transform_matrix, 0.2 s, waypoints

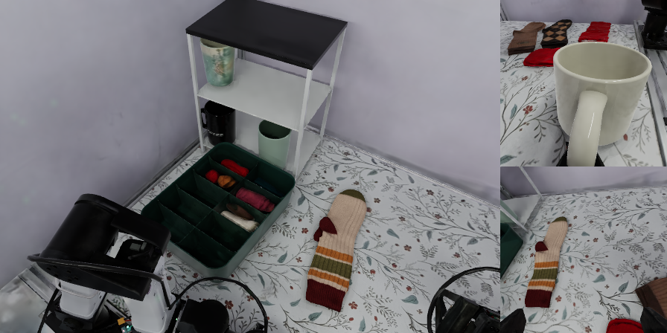R 318 -158 206, 72 44 -54, 32 -90 -29, 95. L 125 28 53, 25 -93 -26, -97 -25 -4, 11. Camera -49 -8 755, 56 38 -73, 56 -83 0
right matrix: 0.611 0.325 0.722 0.318 -0.036 -0.900 0.435 -0.158 0.791 -0.292 -0.538 0.206; gripper: 0.095
left matrix: 0.033 -0.967 0.252 0.125 -0.264 -0.251 -0.931 0.028 0.964 -0.036 -0.263 0.053; gripper: 0.011

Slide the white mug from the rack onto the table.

left matrix: 0.061 -0.965 0.255 0.127 -0.211 -0.263 -0.941 0.018 0.976 0.003 -0.220 0.041; gripper: 0.000
